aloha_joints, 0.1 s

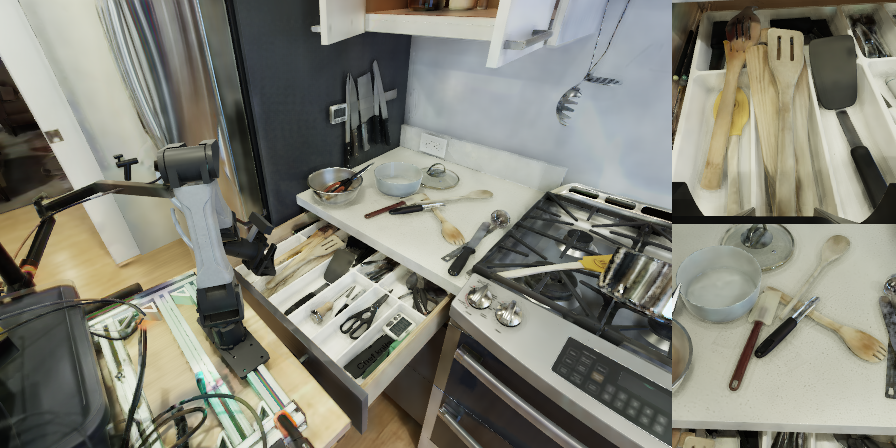R joints 60 111 33 12 43 56, 223 208 -67, 74 -8 -67, -10 -99 1, 50. Camera -130 -489 626, 55 60 -58, 72 -69 -3
[1.046, 1.932, 0.569, 0.212, 0.748, 0.980, 0.67]

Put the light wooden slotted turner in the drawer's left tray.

[1.125, 1.713, 0.580, -0.105, 0.780, 1.082, 0.68]
